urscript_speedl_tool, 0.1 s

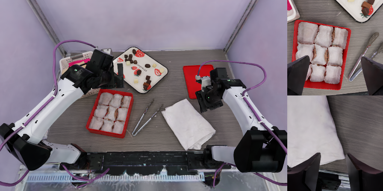R 300 741 347, -5 97 25, 95 -3 31, 46. L -154 611 417, 10 76 64, 99 -10 -2, 89. Camera 858, -1 87 50, 100 2 0

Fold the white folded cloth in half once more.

speedl(in_tool([-0.020, -0.003, 0.021, 0.02, -0.08, -0.13]), a=5) # right
rq_move(128) # right
speedl(in_tool([0.000, 0.000, 0.000, 0.00, 0.00, 0.00]), a=5) # left
rq_move(0) # left
